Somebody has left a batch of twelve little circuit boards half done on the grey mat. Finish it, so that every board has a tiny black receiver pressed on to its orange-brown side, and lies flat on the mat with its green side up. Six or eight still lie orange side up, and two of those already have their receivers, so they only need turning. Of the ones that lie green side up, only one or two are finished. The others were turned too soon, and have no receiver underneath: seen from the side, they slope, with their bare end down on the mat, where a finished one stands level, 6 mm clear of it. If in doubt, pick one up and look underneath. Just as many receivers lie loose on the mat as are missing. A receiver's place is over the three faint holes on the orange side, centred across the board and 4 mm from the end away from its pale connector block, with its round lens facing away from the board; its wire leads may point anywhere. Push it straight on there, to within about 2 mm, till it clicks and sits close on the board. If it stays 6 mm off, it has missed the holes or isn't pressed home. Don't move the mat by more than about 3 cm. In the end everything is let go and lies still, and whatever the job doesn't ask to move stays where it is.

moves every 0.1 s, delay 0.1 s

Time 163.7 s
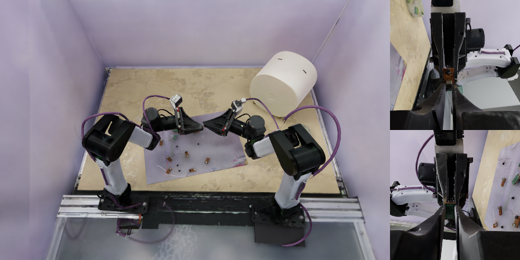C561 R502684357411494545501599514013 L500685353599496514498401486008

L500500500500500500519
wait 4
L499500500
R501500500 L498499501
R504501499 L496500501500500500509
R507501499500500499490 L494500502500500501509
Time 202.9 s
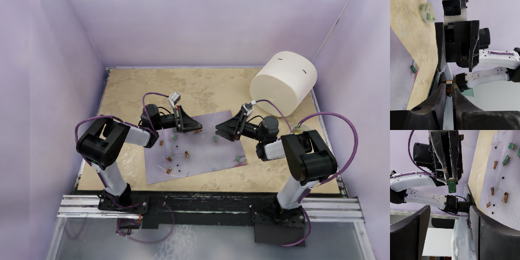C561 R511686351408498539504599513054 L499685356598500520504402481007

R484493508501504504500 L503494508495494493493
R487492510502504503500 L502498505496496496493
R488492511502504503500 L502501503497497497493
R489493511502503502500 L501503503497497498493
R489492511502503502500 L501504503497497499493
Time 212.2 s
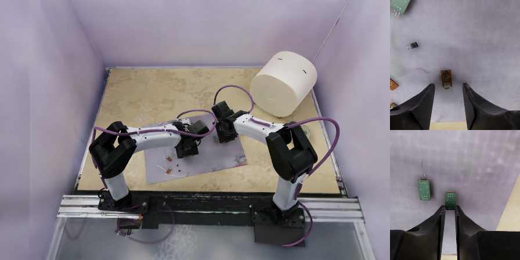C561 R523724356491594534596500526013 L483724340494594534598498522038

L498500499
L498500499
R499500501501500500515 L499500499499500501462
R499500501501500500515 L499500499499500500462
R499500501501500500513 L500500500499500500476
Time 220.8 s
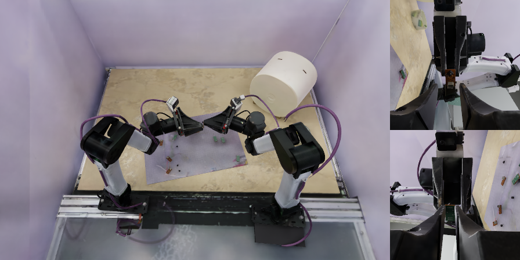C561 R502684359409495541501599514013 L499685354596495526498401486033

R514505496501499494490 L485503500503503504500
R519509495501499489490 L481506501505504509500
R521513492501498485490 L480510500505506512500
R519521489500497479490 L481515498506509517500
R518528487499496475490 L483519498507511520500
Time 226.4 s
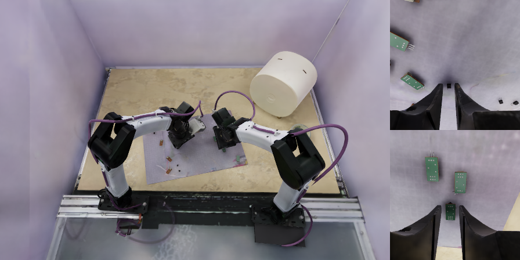C561 R522724349488593535596503526025 L472726351516598510548500413014

L500499500500500500495
L500499500500500500495
L500499500500500500495
L500499500500500500495
L500499501500500500495
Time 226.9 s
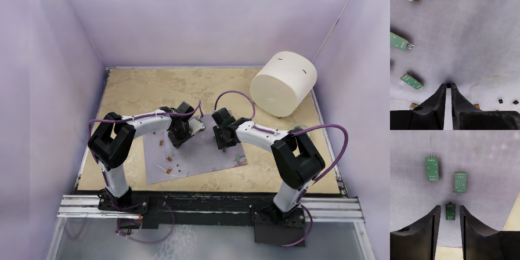C561 R522724349488593535596503526026 L472726351516598509548500412005

L501499501500500500496
hold
L501499501500500500508
R500499500 L501499501
L500499500
R500495500 L500496500
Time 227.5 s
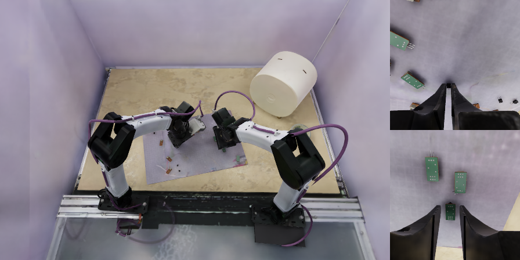C561 R522724349488593535596503526026 L472725351516598509548500412005

R500492500 L500492500
R501484499 L502486502
R501477500 L503481503
R504468500 L508477506501502499500
R508462498 L512475509501503499500
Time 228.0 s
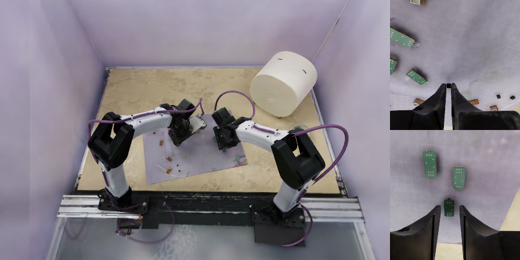C561 R523722348489594533596502526026 L473721352516598509548500412005

R518461493503500502500 L521478514501506500500
R526464489502500502500 L527482519500508500500
R533474486 L531494521498510501500
R536486481 L530503521497511502500
R529497478497499500500 L522506514497509502500
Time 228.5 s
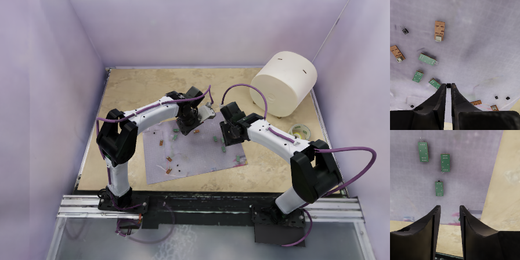C561 R531710347489592538597501525026 L485713362520597512541503409005

R524500479497498500500 L522507513497509502500
R518499483498498501500 L520506511498509501500
R516499486498498502500 L521506512498508501500
R513498489 L517510509498507501500
R509499491 L513512505498506501500
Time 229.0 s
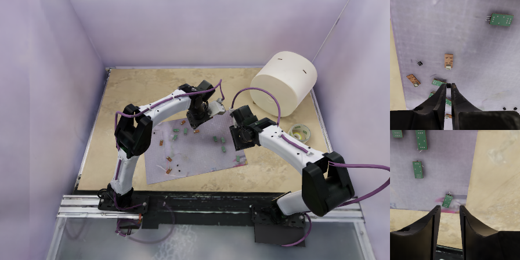C561 R539710342490593536597501526026 L494714369520597510533503406005

R506500491 L510513503498505501500
R504500491 L507510501498504501500
R502499492 L506510501498503500500
R501499494 L505510500
R501499494 L504512500
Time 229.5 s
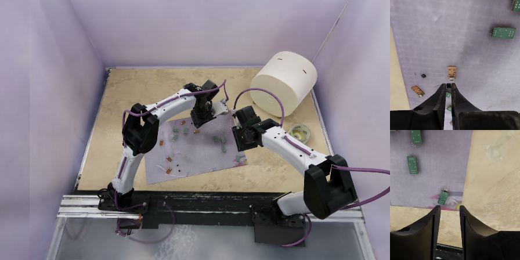C561 R541711341490593536596501527026 L497717371519598509529503404005

R501499494 L504511500
R501499494 L504511500
R501499495 L504511500
R500499497 L504510500
L504511500
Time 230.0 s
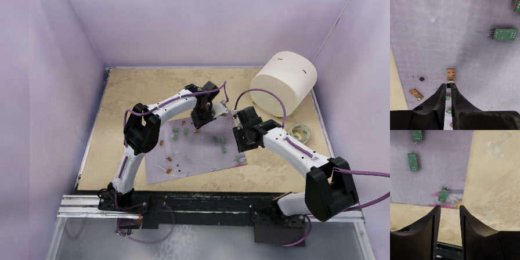C561 R541710340488593535596502527026 L497719371519598508529502404005

L503511499
L503511499
L502511498
L502511498
L502510498
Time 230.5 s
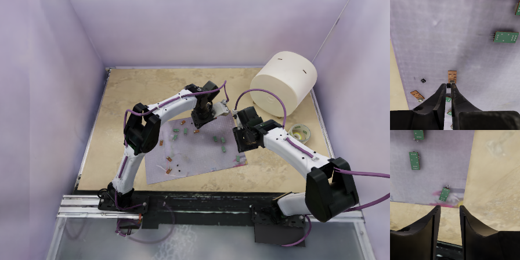C561 R541710339487593535596503527026 L497719371519598508529503404005

L502510498
L501509498
L500507497
L499505497
L500502498
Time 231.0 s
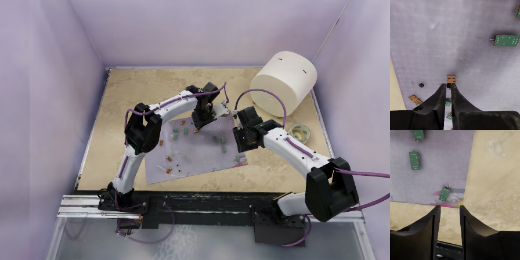C561 R541710339487593535596503527026 L497721371520598507528501404005

hold
hold
hold
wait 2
L499500500500500500490
hold
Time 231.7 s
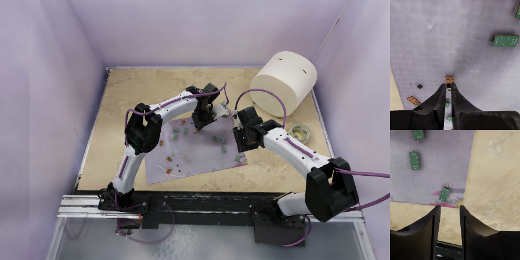C561 R541710339487593535596503527026 L498721371520598507528501404005

L499501500
L499503499
L499505499499500501496
L499506499
L499507499498500501496
L499508499
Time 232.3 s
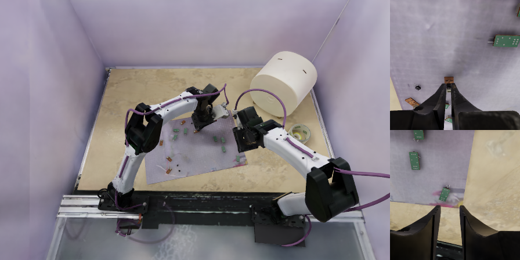C561 R541710339487593535596503527026 L497723370519598506528501404005

L499508499498500502496
L499507499
L498507498
L497507497498500502496
L497509497497500502496
L496511496497500503496
L495514495496500503496
L495516494496500504496
L494517494496500504496
L494518493495500504496
L493520492495500505496
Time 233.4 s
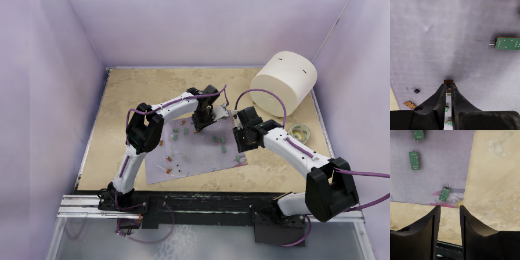C561 R541710339487593535596503527026 L497724370519598506528500404005

L493519492495500505496
L493516492495500504496
L493516493495500504496
L493516492495500504496
L493516492495500504496
L493516492495500504496
L493516493495500504496
L493516492495500504496
L493516492495500504496
L493516492495500504496
L494513493496500504514
L495509494497500503506
L498498498499500500500
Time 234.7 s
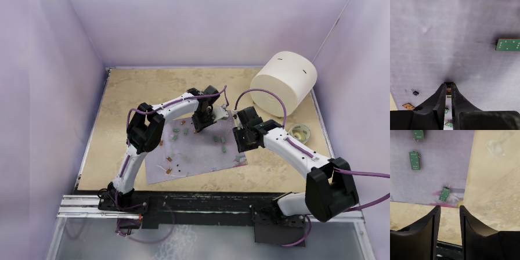C561 R541710339487593535596503527026 L497725370518598505528500404013

L501486502502500498500
L502482503503500497500
L503478504504500496500
L503478504504500496500
L503478504504500496500
L503478504504500497500
L503478504504500497500
L501480504504500497515
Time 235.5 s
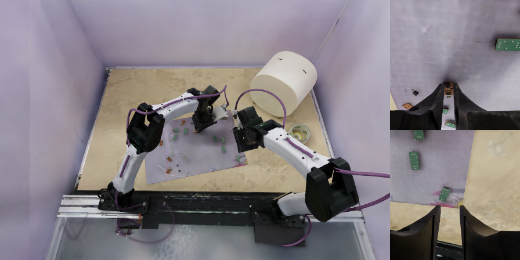C561 R541710339487593535596503527026 L497724370519598505528500404010

L499485502503500497515
L493494499502499499512
L488504496
L488509496
L490509498
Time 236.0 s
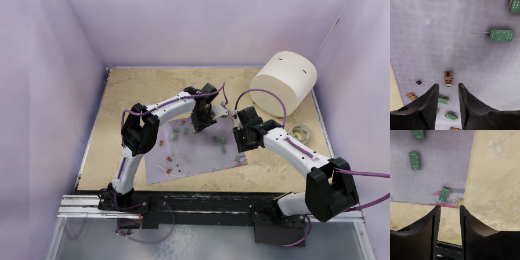C561 R541710339487593535596503527026 L496721369521598507527501404025

L492507501
L491505502
L493503503
L494504505500499499500
L495506505
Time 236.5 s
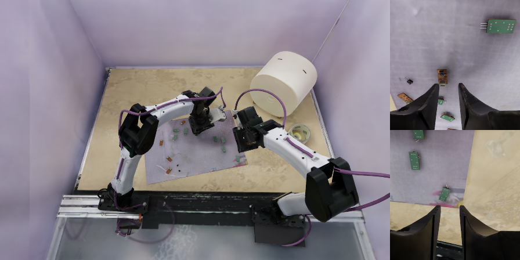C561 R541710339487593535596503527026 L494723367521598507526502404025

L494507504
L494509503
L495508502
L496506503
L496504504
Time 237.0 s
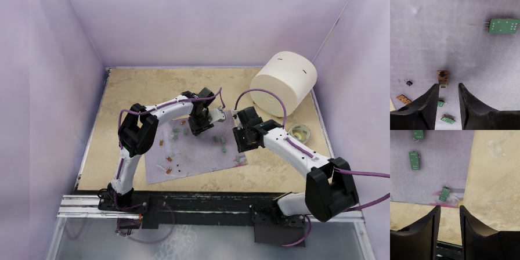C561 R541710339487593535596503527026 L494724367521597507526501404025

L495504504
L495504503
L495504503
L497503501
L499502500
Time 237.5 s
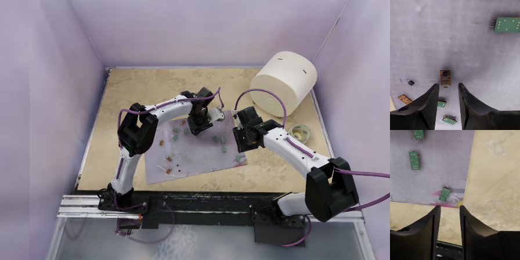C561 R541710339487593535596503527026 L493724368521597507528501404025

hold
hold
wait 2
R500500500500500500529 L501501499499500501474
R500500500501500500529 L500501499499500501474
R500500500501500500520 L500501499499500500484
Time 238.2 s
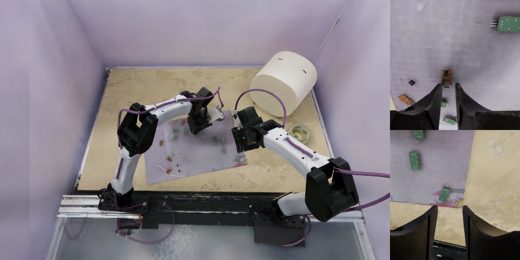C561 R541710339487593535596503527053 L493724368521597507528501404007

L500501499500500500494
L500501500500500501494
L500501500500500501494
hold
hold
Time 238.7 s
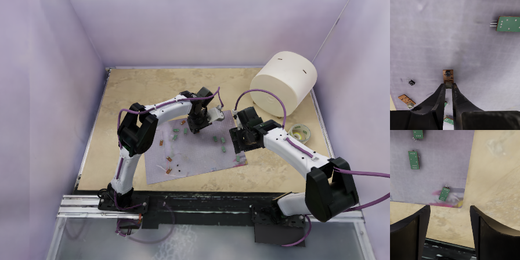C561 R541711339488593534596503527054 L493724368521597507528501404007

R499498501
R498497502501500503500 L500500500
R497496502500500504500
R495494503500501507500 L500497500
R493492504500501510500 L500493500499499500494
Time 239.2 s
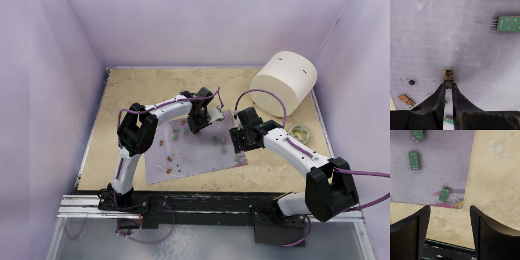C561 R541711339486593534596504527054 L493724368521597507528501404007

R490488506500501514500 L500487501499498498493
R486485507500501518500 L500482501498498497494
R483483509500501521500 L502477498496496494493
R481481509500501523500 L502472497494495491494
R479479510500501525500 L502469496492491486494
